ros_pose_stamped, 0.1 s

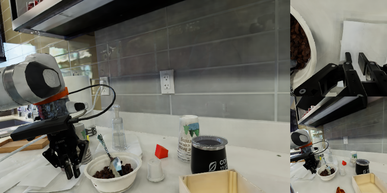R 178 -310 21, -14 -12 -98, 73 66 -19, 20. Camera -322 -135 276, 71 -70 -9, -70 -71 -7
pose: {position: {x: 0.1782, y: -0.3101, z: 0.0212}, orientation: {x: -0.406, y: -0.909, z: 0.085, w: 0.039}}
gripper: {position: 0.0196}

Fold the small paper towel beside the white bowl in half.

pose: {position: {x: 0.1682, y: -0.3226, z: 0.0318}, orientation: {x: -0.407, y: -0.908, z: 0.089, w: 0.041}}
gripper: {position: 0.0191}
